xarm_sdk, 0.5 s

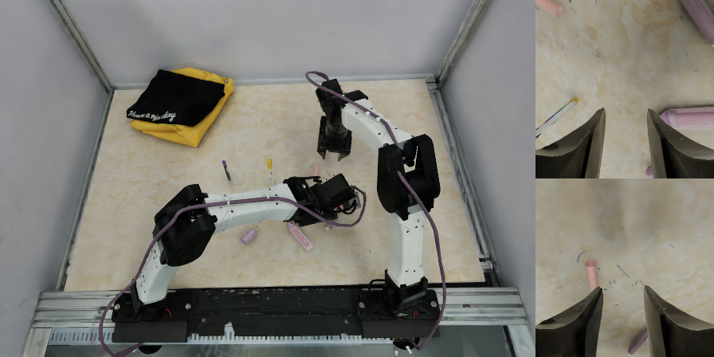R 407 -175 71, 26 -5 -97, -17 -99 0, 36. L 246 -87 66, 46 -18 -87, -88 -21 -43, 36. Camera -162 -26 962, 49 4 -87, 0 -100 -4
right.set_servo_cartesian([407.3, -175.1, 70.9, 179.8, -15.1, -9.7])
right.set_gripper_position(350)
left.set_servo_cartesian([246.0, -87.5, 66.5, -153.9, -14.9, -83.7])
left.set_gripper_position(341)

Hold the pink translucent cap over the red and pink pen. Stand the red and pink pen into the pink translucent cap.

right.set_servo_cartesian([399.7, -151.4, 65.7, 179.7, -14.6, -10.4])
right.set_gripper_position(352)
left.set_servo_cartesian([231.4, -135.8, 68.7, -164.8, -36.7, -58.9])
left.set_gripper_position(334)
